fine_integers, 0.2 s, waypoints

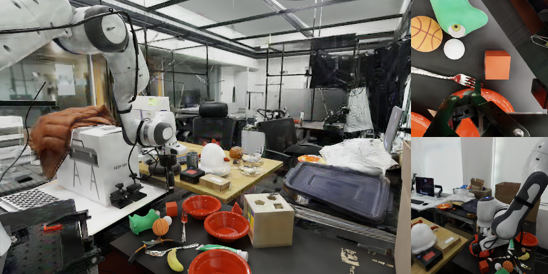R 564 292 123, 2 -1 -100, 32 95 0, 70. Camera 168 -561 545, 56 81 -20, 82 -57 -1
56429,29150,12327,5061,30829,-96,7022

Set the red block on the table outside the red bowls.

55930,28965,12255,5235,30949,15,7035
